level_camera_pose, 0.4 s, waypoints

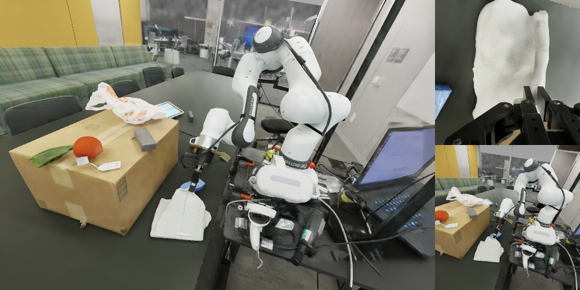R -17 530 492, -20 78 -59, -7 -61 -79, 8. Camera 654, 9 53 84, 99 -16 0
R496633373480578441493439421008

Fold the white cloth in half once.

R494635374474566429499426432000
